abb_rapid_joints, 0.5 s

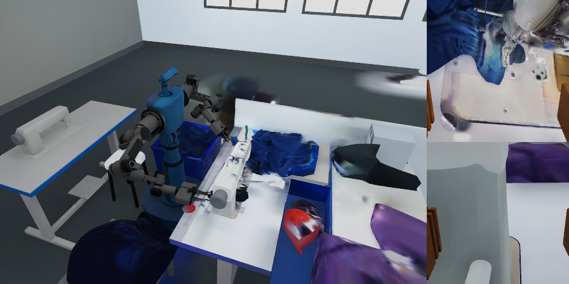R joints -61 11 -117 -74 65 139, 442 -442 104, 100 7 0, 7 -100 -1, 43. L joints 15 79 -112 -23 88 -109, 416 69 165, 77 -22 -60, -1 -94 33, 43. Camera 870 -1473 1241, -28 78 -56, 94 34 0
T_ROB_R: MoveAbsJ [-60.7,11.5,-117.4,-73.7,64.9,139.3], vmax, fine, tool0;
T_ROB_R: g_MoveTo 42.5;
T_ROB_L: MoveAbsJ [14.6,79.3,-111.7,-23.2,87.6,-109.2], vmax, fine, tool0;
T_ROB_L: g_MoveTo 43.3;

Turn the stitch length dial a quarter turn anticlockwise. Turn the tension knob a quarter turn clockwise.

T_ROB_R: MoveAbsJ [-61.2,15.5,-119.8,-69.4,67.8,142.2], vmax, fine, tool0;
T_ROB_R: g_MoveTo 52.8;
T_ROB_L: MoveAbsJ [31.3,87.0,-102.7,1.8,87.8,-111.9], vmax, fine, tool0;
T_ROB_L: g_MoveTo 42.3;
